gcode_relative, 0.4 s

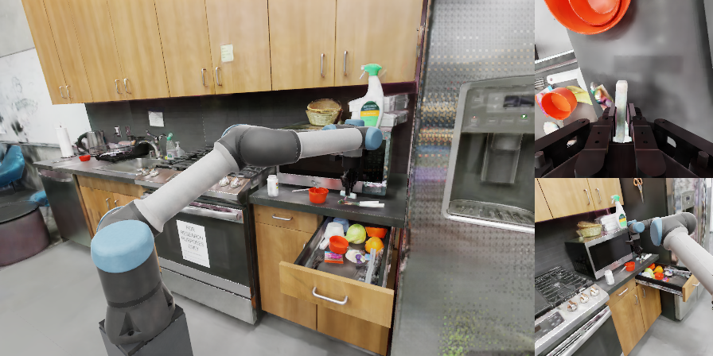R 836 -206 67, -9 1 -100, 99 -13 -9, 12. Camera -204 -552 483, 76 57 -31, 59 -81 -6

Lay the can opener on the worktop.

G91 G1 X0.3 Y-0.4 Z-3.3 A0.0 B0.0 C0.0 S0.0
